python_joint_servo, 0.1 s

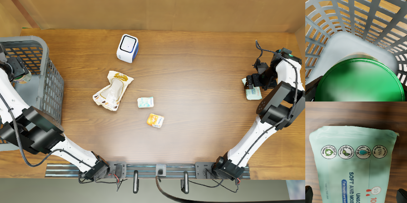R joints -29 136 111 -66 1 -32, 401 -478 37, 1 -3 -100, 3 -100 3, 84. L joints 44 115 114 -60 5 11, 369 587 232, 41 28 -87, 54 -84 -2, 68. Camera 11 48 914, 33 -1 -94, 1 -100 1
right.servo_j([-0.511, 2.371, 1.931, -1.145, 0.016, -0.563])
right.gripper.move(0.084)
left.servo_j([0.768, 2.000, 1.992, -1.041, 0.082, 0.199])
left.gripper.move(0.068)

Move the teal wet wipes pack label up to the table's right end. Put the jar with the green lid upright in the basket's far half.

right.servo_j([-0.512, 2.407, 1.948, -1.169, 0.002, -0.574])
right.gripper.move(0.090)
left.servo_j([0.755, 2.129, 1.870, -0.896, 0.016, 0.049])
left.gripper.move(0.062)
